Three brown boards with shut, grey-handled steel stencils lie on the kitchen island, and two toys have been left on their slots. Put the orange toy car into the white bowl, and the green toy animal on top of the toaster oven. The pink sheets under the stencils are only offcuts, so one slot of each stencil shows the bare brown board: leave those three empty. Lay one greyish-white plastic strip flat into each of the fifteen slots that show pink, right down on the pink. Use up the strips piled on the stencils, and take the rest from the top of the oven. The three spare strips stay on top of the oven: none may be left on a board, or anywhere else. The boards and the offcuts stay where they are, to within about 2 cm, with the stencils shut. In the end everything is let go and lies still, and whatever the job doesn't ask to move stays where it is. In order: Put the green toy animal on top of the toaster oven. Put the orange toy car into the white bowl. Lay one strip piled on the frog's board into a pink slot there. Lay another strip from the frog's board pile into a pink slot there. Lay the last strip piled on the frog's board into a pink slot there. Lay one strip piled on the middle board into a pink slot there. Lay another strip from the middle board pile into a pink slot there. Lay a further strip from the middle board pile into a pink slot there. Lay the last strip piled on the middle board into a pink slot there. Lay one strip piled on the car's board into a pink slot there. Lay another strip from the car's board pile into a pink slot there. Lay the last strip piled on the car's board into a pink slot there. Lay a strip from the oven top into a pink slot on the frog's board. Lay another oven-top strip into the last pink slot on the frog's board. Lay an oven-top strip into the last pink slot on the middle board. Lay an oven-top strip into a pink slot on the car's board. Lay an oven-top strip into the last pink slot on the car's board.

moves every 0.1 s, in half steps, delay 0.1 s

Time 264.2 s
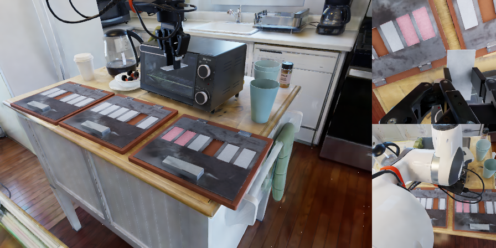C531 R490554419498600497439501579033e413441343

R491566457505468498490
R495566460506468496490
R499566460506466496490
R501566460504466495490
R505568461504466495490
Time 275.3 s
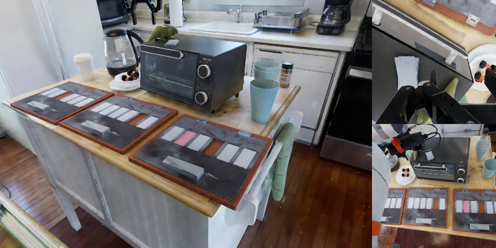C531 R464531475500600500401500516066e421453363

R524500542498506499500
R520498534500506500500
R517498529500506500500
R515500524498506499500
R516500522499506497500
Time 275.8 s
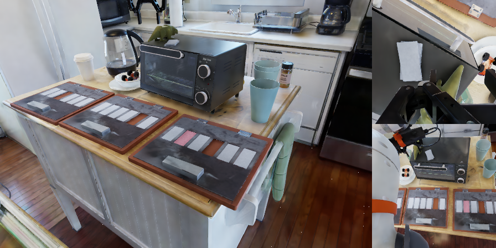C531 R467532481499600501401499516066e424459369

R516502522499506497500
R513502519499506497500
R511502512498506499500
R508500509498506499500
R507498504499506497500
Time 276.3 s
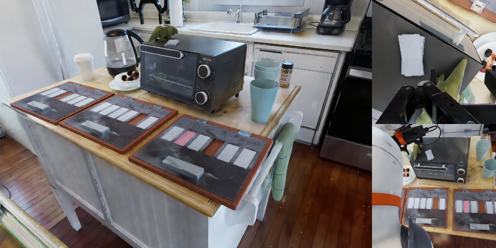C531 R468532484499600501401499516066e425462372

R507496504499506497500
R506496502499506497500
R504498501
hold
hold
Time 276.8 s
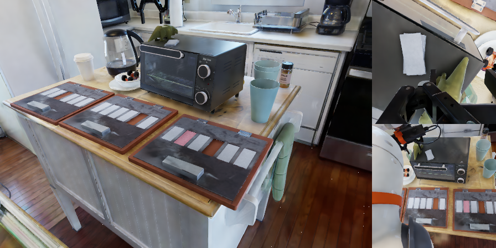C531 R469532485500600500402500518066e425463373

hold
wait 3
R508500496500496500500
R516500495
R541502486500492500500
R560504480500490500500
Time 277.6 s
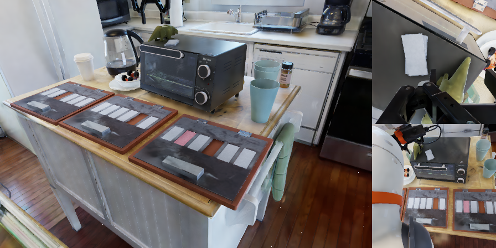C531 R470532484500600500402500519066e426464373

R578514476499488502500
R586522472501486503500
R573544478501486503500
R554556485503486503500
R534556493503488503500
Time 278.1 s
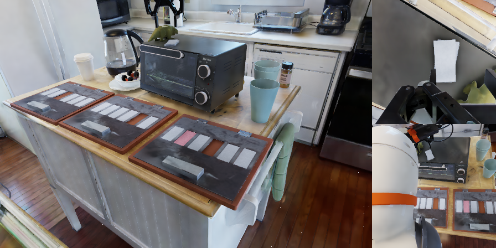C531 R482535480501600499401501516066e429466373

R518552502504490501500
R509544505504490499500
R504536506504492499500
R501532503504492499500
R502528501504492499500
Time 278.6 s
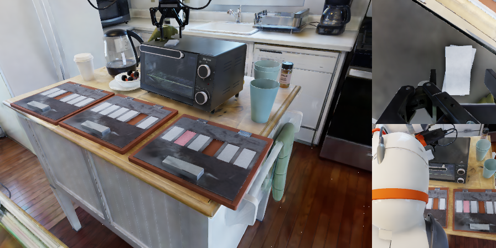C531 R486544479500600498401500514066e432471374

R500524500504492499500
R503524499504492499500
R503524497505492498500
R503524497505494498500
R501518496504494499500
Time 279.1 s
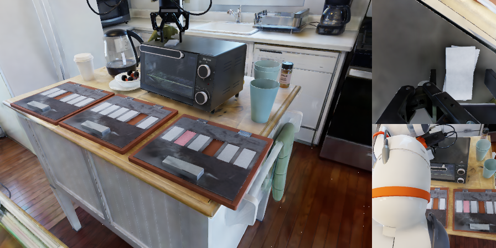C531 R486549480499600498401500513066e433472374

R502512494504494499500
R502506494504494499500
R501504496504494499500
R501504496504494499500
R501504496504494499500
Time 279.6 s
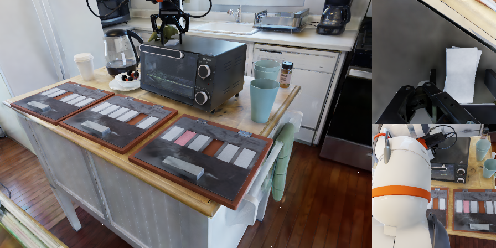C531 R486550480499600498401500513066e433472374

R500504494503494499500
R496502492
R494502492
R494502492
R494502492
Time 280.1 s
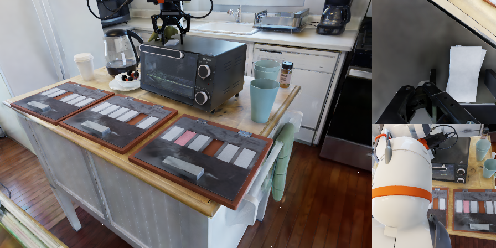C531 R487550480500600500401500510066e433471373

R494502494
R496502494
R497502497
hold
hold
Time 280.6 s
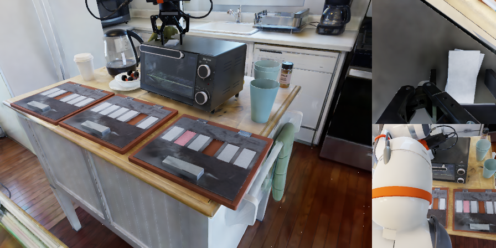C531 R486550479500600500400500510066e433470372

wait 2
R499486502
R497472501
R497472501
R497472501
R500474500
R502478501
R501480503
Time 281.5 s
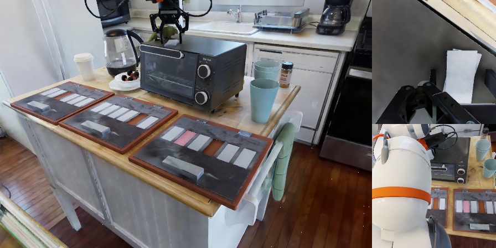C531 R486549479501600499400501509066e433469372

R501486504
R500492506501502503485
R500500506501502503485
R500504506501500503488
R500506506
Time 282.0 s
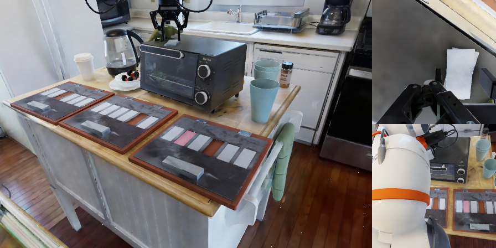C531 R486546478500600499401501510053e433469372

R501506504
R501506504
R501506504
R501504504
R501502504
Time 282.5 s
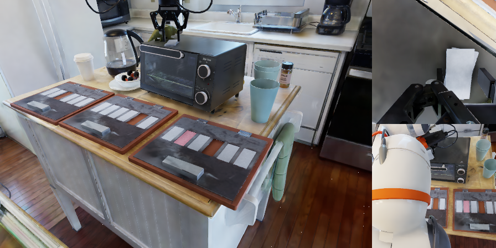C531 R486546478500600499400500510051e433469372

hold
hold
hold
hold
hold
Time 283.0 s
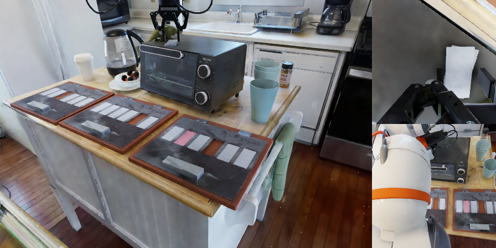C531 R486547479499600500400499510051e433470372

hold
R503502497
R503504497
R503504497
R501502496
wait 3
R501502498501500498478
R501500498501500498478
R498500499501500498480
R498500499501500498490
hold
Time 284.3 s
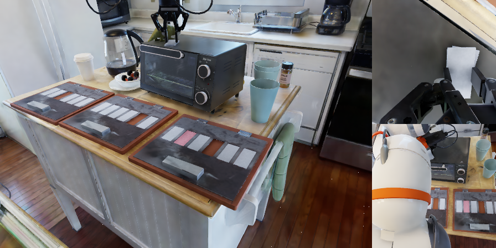C531 R486547479499600500400500510034e433470372

hold
R497486497501500498467
R498470495500500500467
R482456473500502500467
R467446449
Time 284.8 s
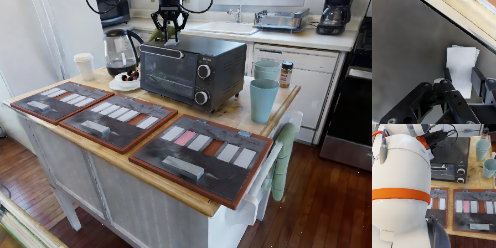C531 R486546479500600500400500510033e433470372

R467456449
R458466431498506499490
R449480421500510500490
R439492412500514500490
R434496401500518500490
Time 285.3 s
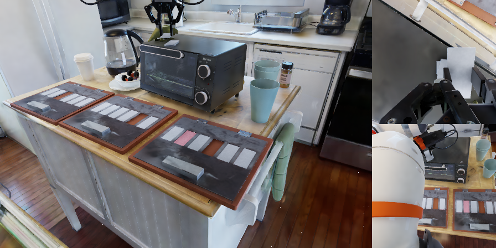C531 R481540471499600500401499511033e429459364

R437500394499520497490
R440502391499520497490
R452510388498520495490
R462516390499520496490
R479526394499520496490
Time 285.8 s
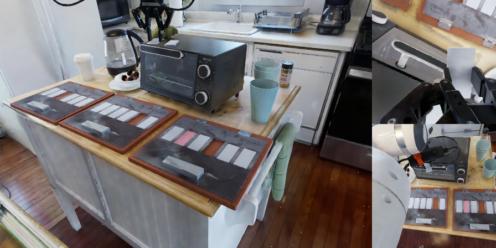C531 R473541455498600500402498520033e420447352

R492534400499518496490
R506540409499516496490
R515542419501516496490
R521542425501514496490
R526542429503514497490
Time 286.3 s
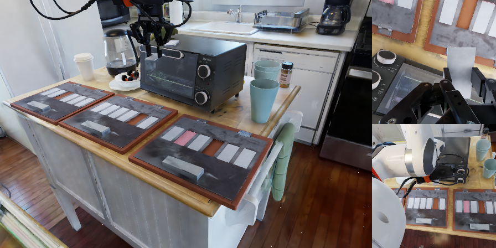C531 R475550437499600499405499532033e412441346

R527542433503514497490
R526542435503512497490
R528540436501512498490
R528540438501512498490
R530540438501510496490
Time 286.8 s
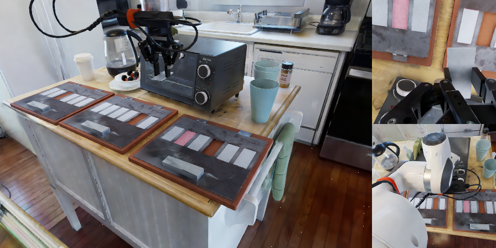C531 R482561422499600499409499542033e413441342

R531542441503510497490
R533544441501510496490
R533546440501510498490
R536548443501510498490
R538552445501508498490
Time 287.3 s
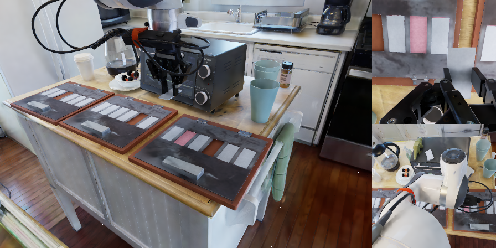C531 R488570408499600499414499551033e415441340

R538558450501506498490
R537562453501504498490
R532568462
R529568472
R522558486
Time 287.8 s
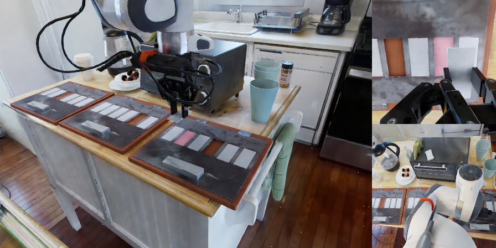C531 R494580394499600499417500556033e421444337

R515552499
R511544510
R509538516
R509534518
R508528520
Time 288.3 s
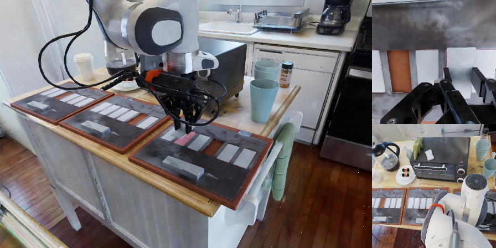C531 R496589390499600499417499555033e427447336

R507524522
R507520523
R509520524
R508522526
R508518526
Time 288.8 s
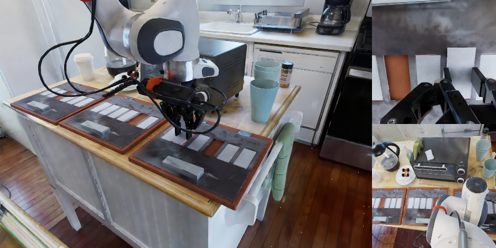C531 R496593389499600500417499555033e430449336

R508512526
R510508527
R510504527
R510502527
R510502527
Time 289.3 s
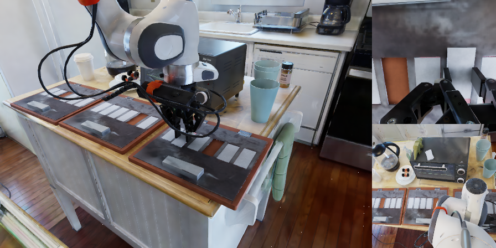C531 R496595389499600500416499555033e431450336

R509502524
R509502518
R506502508
R504502501
hold
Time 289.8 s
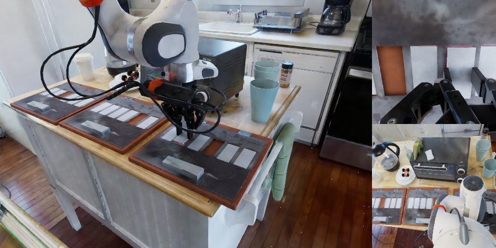C531 R497595393500600500416500555033e432451337

R499500496
R498498495
R498498495
R497498497
R497498497
R497498497
R497498497
R497498497
R498500495
R499502496
R499500496
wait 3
R499502497500498500514
R499504497500498500511
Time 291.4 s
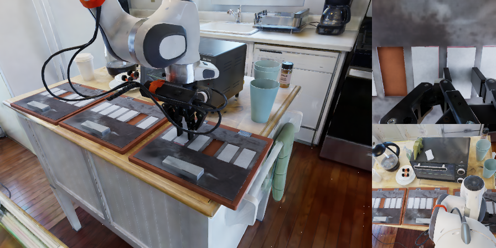C531 R497596393500600500416500555033e432451337

R499504497500498500511
R498504499502500501506
hold
hold
hold
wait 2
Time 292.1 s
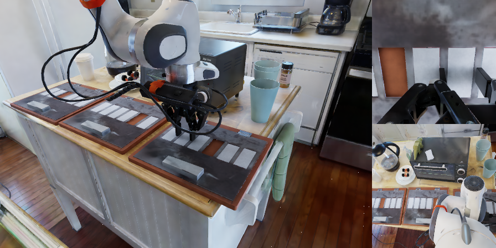C531 R497596392500600499416500555045e432451337

hold
hold
R501498504
R501498504
R501498504
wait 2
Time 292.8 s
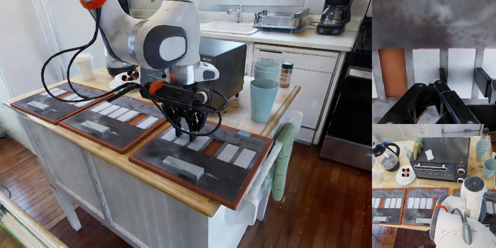C531 R497596392500600500416500555045e433452337

hold
hold
hold
hold
hold
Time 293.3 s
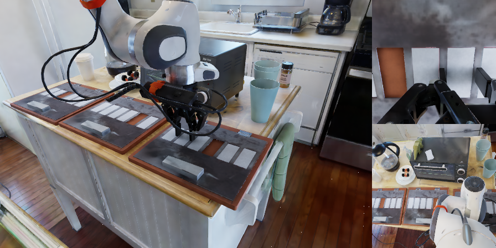C531 R497596393500600500416500555045e433451337

R500484500498500499517
R500470500498500499517
R496428499498500499515
R493388496498500499506
R472356490
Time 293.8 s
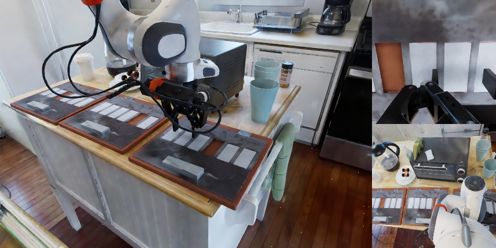C531 R497595394499600502416498555062e432451336

R452338486492498497500
R425348485491498497500
R408362483491498497500
R416396480491500497500
R431422474491500497500
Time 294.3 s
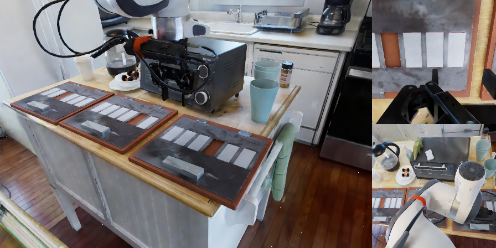C531 R490569398499600504416497554062e411439337

R457452472491500497500
R477472475492500499500
R487484483494500500500
R491490489
R494490492
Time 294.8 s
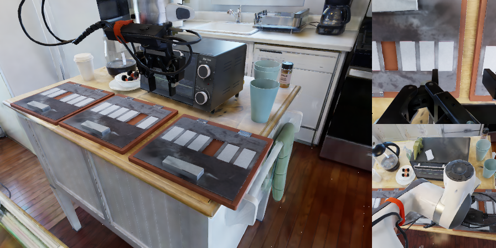C531 R483562395500600501416500554062e398435339

R496488492
R496488492
R499488496
R501490498
R501494498
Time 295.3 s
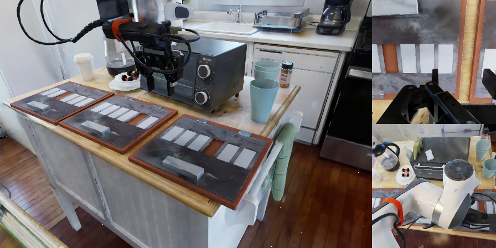C531 R483561394500600500416500554062e397435339

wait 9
R499502502
R499502504
R499502504
R499502504
R499502504
R499502504
R501502504
hold
hold
hold
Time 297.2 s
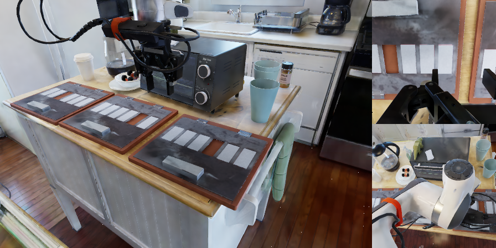C531 R482561394500600500416500554062e396435339

done
